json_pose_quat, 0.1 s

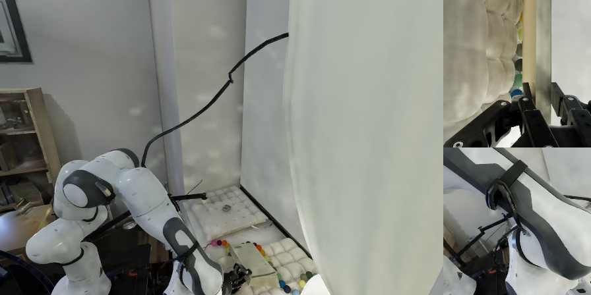R 623 -137 135, 87 37 -34, 31 13 94, 25. Camera 392 -695 896, 21 92 -34, 98 -22 0
{"arm": {"position": [0.623, -0.137, 0.135], "rotation": [0.318, 0.451, 0.681, 0.480], "gripper": 0.025}}

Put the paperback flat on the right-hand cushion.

{"arm": {"position": [0.630, -0.148, 0.149], "rotation": [0.332, 0.454, 0.669, 0.486], "gripper": 0.000}}
